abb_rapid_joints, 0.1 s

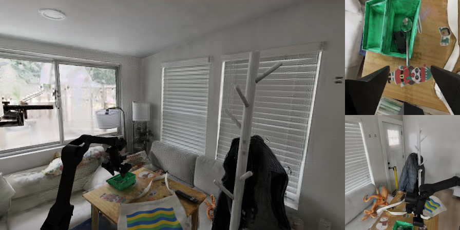R joints 27 108 89 -58 1 3, 363 180 116, 21 8 -97, 39 -92 1, 72. Camera -108 -745 653, 70 70 -15, 71 -70 4
MoveAbsJ [26.8,107.5,88.7,-58.1,1.0,3.5], vmax, fine, tool0;
g_MoveTo 71.8;

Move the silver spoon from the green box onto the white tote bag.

MoveAbsJ [26.8,111.5,93.0,-62.0,0.9,4.0], vmax, fine, tool0;
g_MoveTo 51.8;
